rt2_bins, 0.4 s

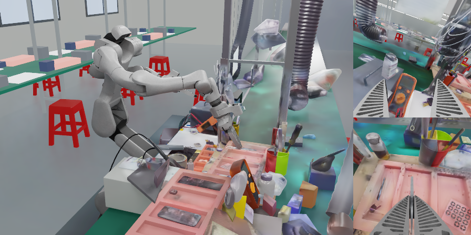R 730 -177 147, 49 6 -87, 11 -99 0, 7. L 358 275 242, 94 3 -35, 15 -94 31, 119. Camera 964 -1731 859, -32 88 -34, 94 34 0

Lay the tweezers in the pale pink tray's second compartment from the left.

0 139 128 117 128 128 128 254 128 128 128 128 128 128 3
